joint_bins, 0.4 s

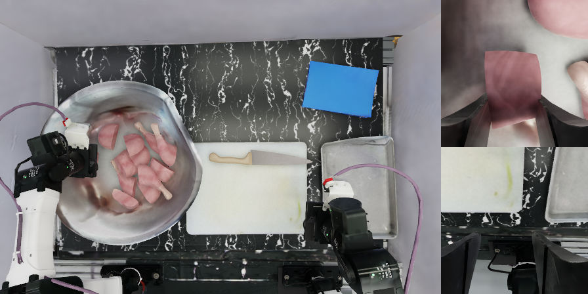R joints 10 82 75 -75 1 10, 235 -261 165, 15 0 -99, 1 -100 0, 60. L joints 15 117 91 -53 -3 23, 381 431 49, 18 8 -98, -10 -99 -10, 45. Camera 455 0 852, -2 1 -100, 0 -100 -1

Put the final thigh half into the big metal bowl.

128 128 128 128 128 128 174 128 127 127 129 127 127 0
